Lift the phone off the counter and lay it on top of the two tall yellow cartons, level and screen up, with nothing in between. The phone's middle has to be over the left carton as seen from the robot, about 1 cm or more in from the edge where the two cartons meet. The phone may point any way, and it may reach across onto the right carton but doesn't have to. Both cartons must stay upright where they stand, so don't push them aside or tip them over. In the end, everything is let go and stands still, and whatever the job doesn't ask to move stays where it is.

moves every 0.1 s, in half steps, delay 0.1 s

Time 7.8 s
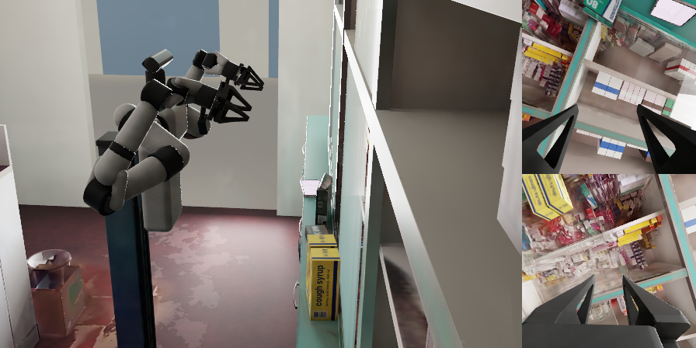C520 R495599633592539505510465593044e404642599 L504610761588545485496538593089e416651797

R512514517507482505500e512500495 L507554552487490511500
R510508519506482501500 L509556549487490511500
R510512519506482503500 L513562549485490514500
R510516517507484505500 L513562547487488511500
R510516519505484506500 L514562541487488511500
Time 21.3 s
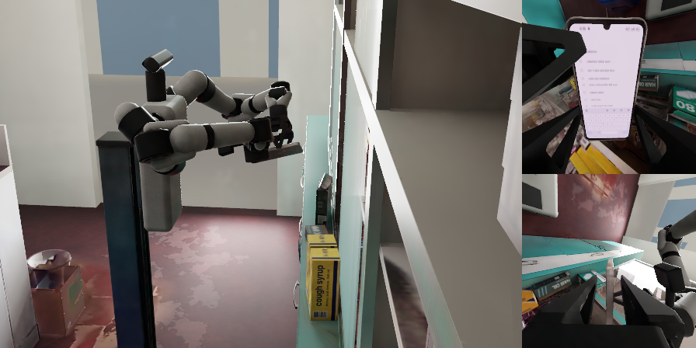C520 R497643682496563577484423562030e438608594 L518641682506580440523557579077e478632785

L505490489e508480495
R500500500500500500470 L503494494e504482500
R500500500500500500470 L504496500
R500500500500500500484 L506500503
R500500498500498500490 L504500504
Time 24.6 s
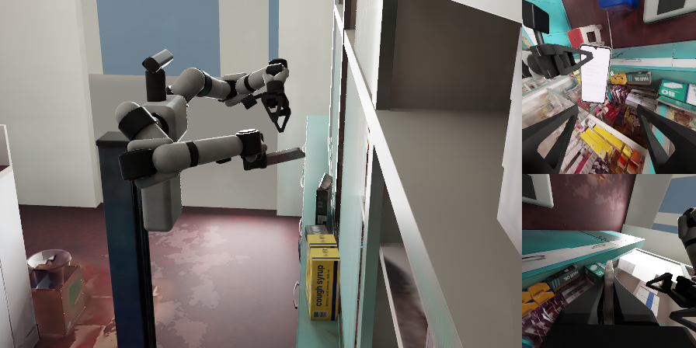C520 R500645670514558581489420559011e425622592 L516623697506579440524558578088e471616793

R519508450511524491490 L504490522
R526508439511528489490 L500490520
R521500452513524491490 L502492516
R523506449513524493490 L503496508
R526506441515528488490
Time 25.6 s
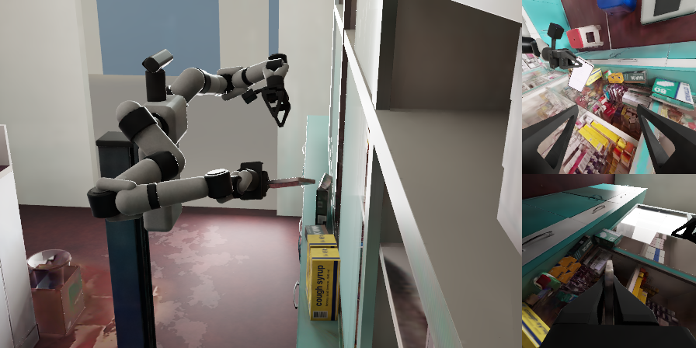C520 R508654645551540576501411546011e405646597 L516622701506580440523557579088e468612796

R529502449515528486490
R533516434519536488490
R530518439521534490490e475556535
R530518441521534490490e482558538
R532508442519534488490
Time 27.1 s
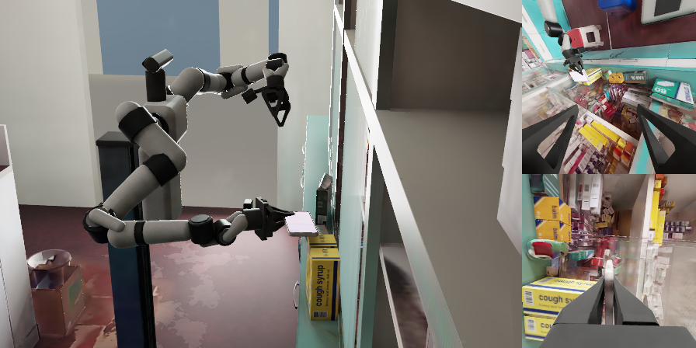C520 R525665619594505533503400507011e396671617 L516622701506580440523557579088e468611796

R515492492508514495490
R517494492508516495490
R517496492508516495490
R511494493506512497490
R506490495502506498490
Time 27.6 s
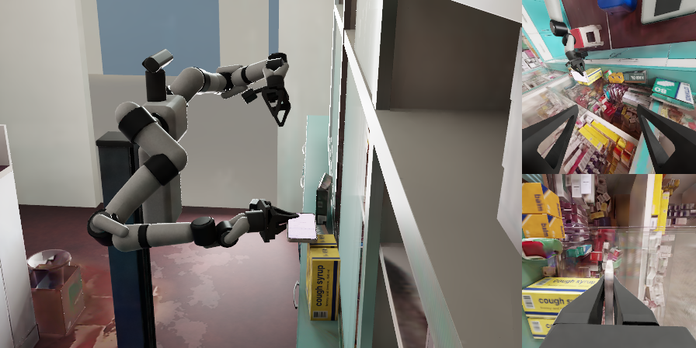C520 R528666619597501523502400499011e397675621 L516622701506580440523557579088e468610796

R504490496e505508510
R504492496e505508510
R504490498
R502492500
R502494502
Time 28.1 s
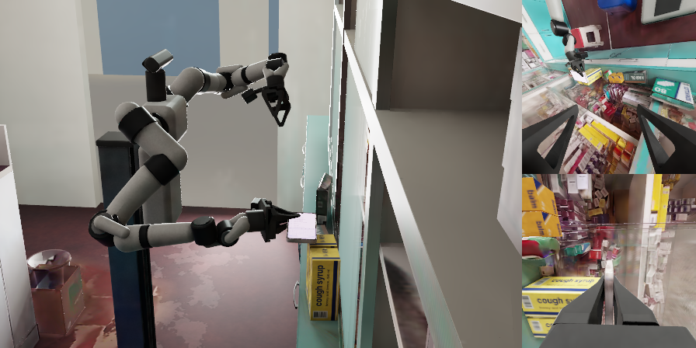C520 R528665618598501521501400499011e397676623 L516622701506580440523557579088e468610796

hold
hold
hold
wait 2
R506500499
R512500497
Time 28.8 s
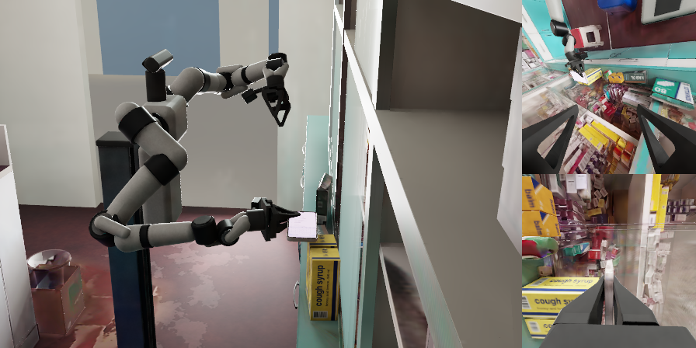C520 R529665618598500522500400500011e398676623 L516622701506580440523557579088e468610796

R512500495
R511502491
R513504491
R513504491
R513504491
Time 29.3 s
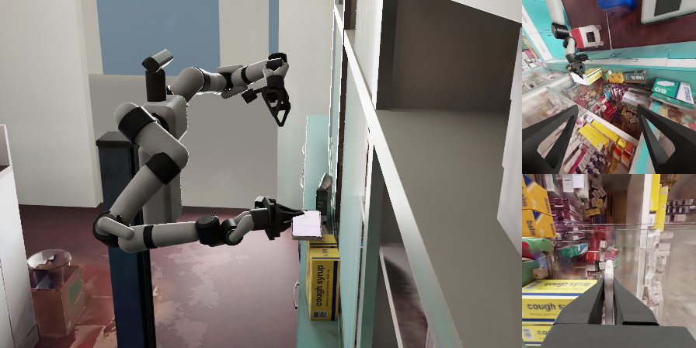C520 R532664618597500522500400499011e401677622 L516622701506580440523557579088e468610796

R515506490e516506500
R515504490e514506503
R513502491
R513504493
R511506493
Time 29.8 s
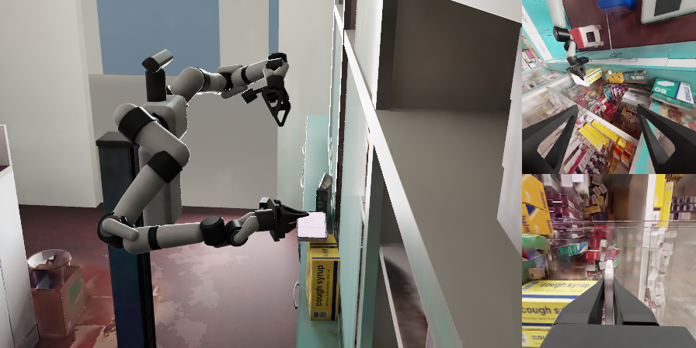C520 R535665617598500522500400500011e404677621 L516622701506580440523557579088e468610796

R511508491
R513508493
R511504493
R509504491
R509508491
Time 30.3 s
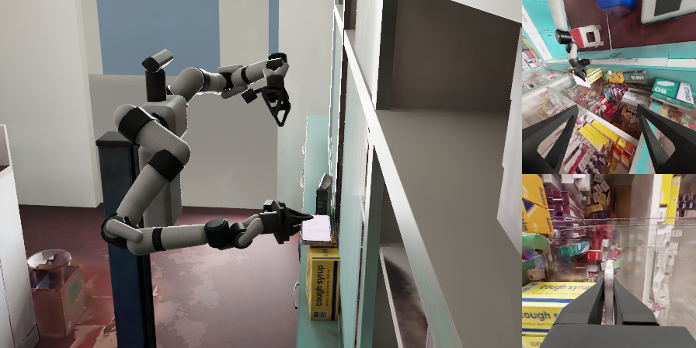C520 R538666616598501522501400500011e406677620 L516622701506580440523557579088e468610796

R507510493
R506510495
R503512494
R503510494
R501512494e503506508
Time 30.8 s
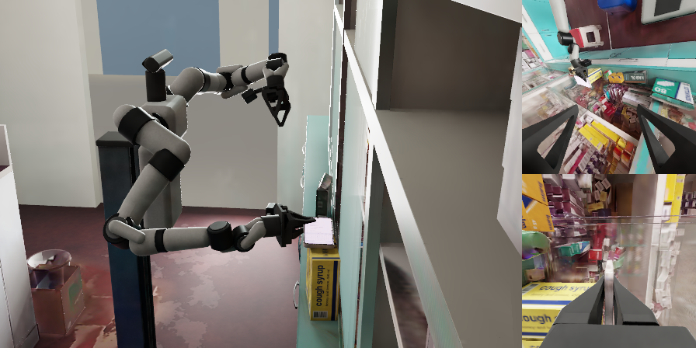C520 R539669616598501521501400500011e407678620 L516622701506580440523557579088e468610796

R500512496e503506508
R500510496
R500512496
R500512496
R500510496
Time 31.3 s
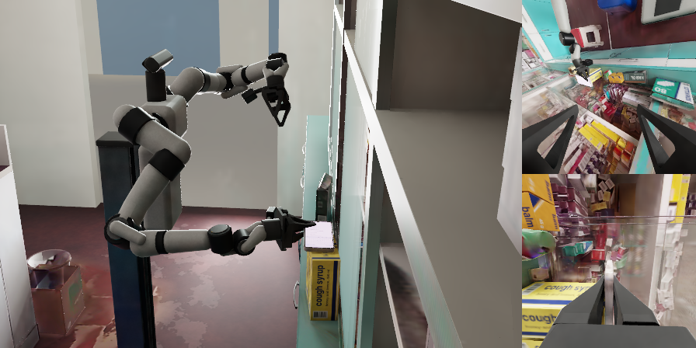C520 R539671616598501522501400500011e408678621 L516622701506580440523557579088e468610796

R500512496
R500514496
R500500500500500500490
hold
hold
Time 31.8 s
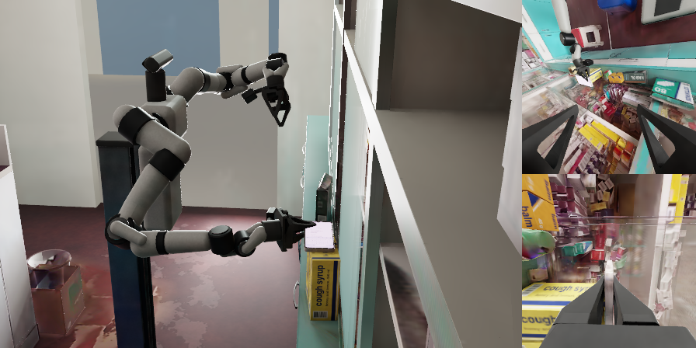C520 R539671616598500522500400501011e408678621 L516622701506580440523557579088e468610796

hold
R500502500500500500526
R500502500500500500526
R500502498500500500521
R500504498
R500504500
hold
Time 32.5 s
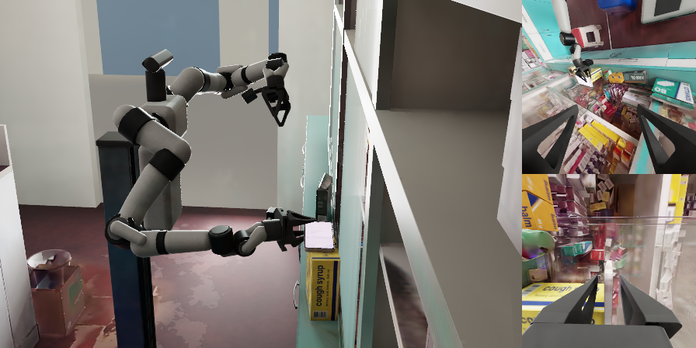C520 R539671616598500522500400501035e407678621 L516622701506580440523557579088e468610796

hold
R485502495
R469502493
R447502489
R431510489
R428500487
R437492492
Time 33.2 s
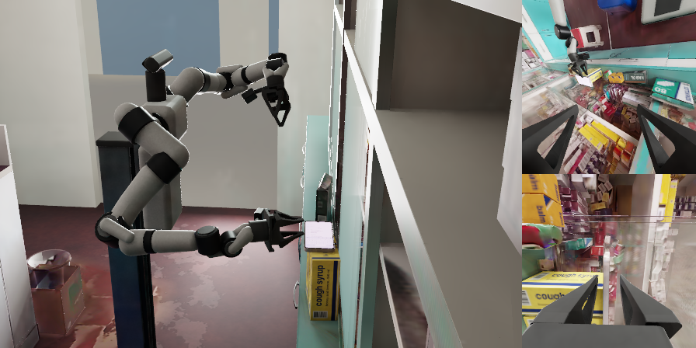C520 R527670612598499522499400502035e399678624 L516622701506580440523557579088e468610796

R458492498
R459484496e475508531
R455470493e476510537
R461464490
R472476497
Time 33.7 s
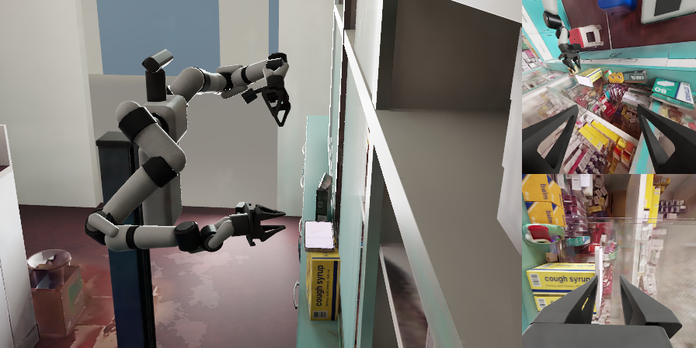C520 R517663610598499522498400502035e392678629 L516622701506580440523557579088e468610796

R484488502
R494498503e501508514
R498504502e503508512
hold
hold
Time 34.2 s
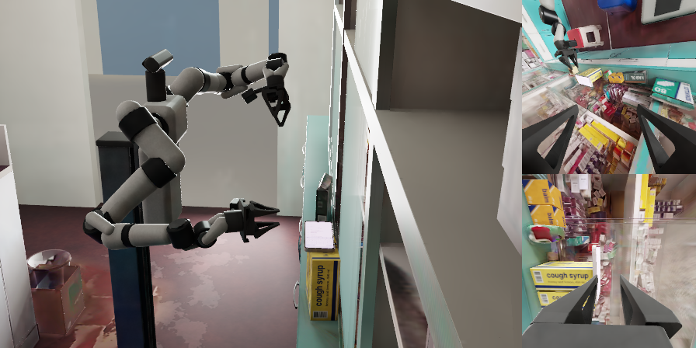C520 R514662610598500522499400501035e391678631 L516622701506580440523557579088e468610796

hold
hold
hold
hold
hold
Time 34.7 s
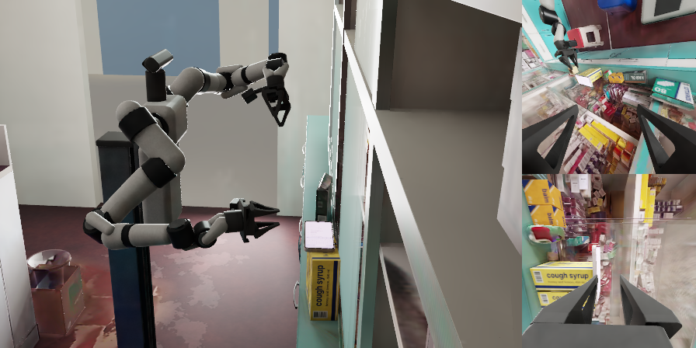C520 R514662610598500522499400501035e391678631 L516622701506580440523557579088e468610796

hold
hold
hold
hold
hold
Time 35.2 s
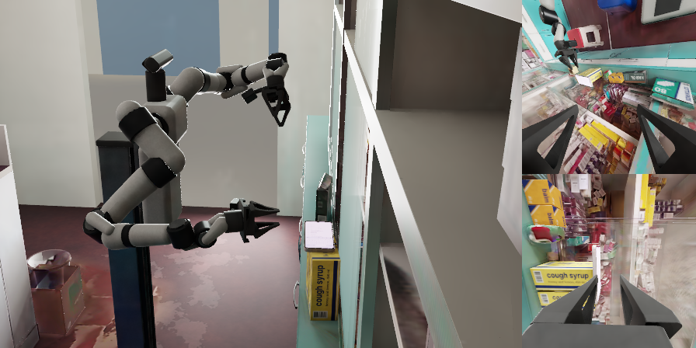C520 R514662610598500522500400501035e391678631 L516622701506580440523557579088e468610796

hold
hold
hold
hold
hold
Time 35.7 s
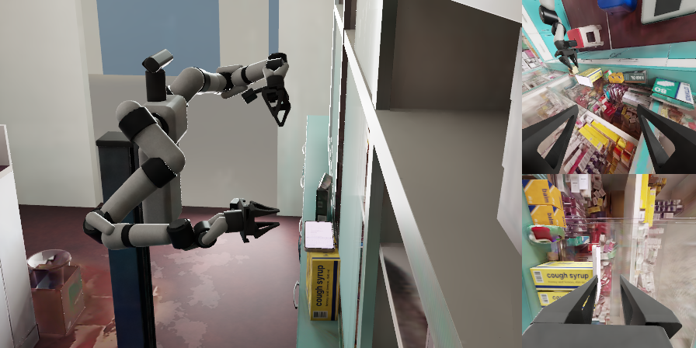C520 R514662610598500522500400501035e391678631 L516622701506580440523557579088e468610796

done
